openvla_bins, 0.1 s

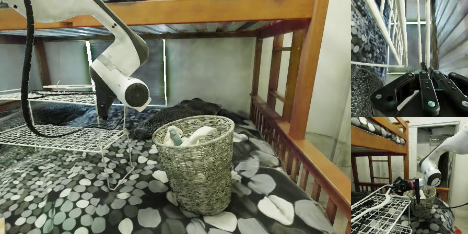R -232 -131 880, -38 -21 90, 0 -97 -23, 5. Camera 524, -1 -95 -30

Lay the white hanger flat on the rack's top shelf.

128 129 128 128 128 128 1
